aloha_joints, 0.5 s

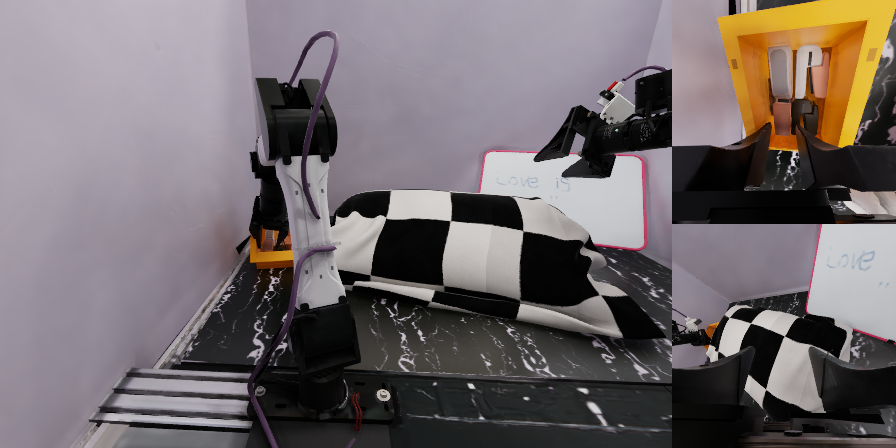R joints 13 74 61 -4 -9 23, 403 -175 272, 88 35 -31, 21 -89 -40, 86. L joints 22 113 82 -32 -2 17, 406 488 55, 41 22 -89, 16 -97 -16, 37. Camera -330 279 406, 93 5 -37, 5 -100 1
[0.383, 1.967, 1.433, -0.555, -0.039, 0.289, 0.43, 0.219, 1.300, 1.060, -0.074, -0.162, 0.410, 1.00]

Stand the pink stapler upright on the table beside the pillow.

[0.381, 1.994, 1.449, -0.556, -0.049, 0.282, 0.44, 0.219, 1.300, 1.060, -0.074, -0.162, 0.410, 1.00]
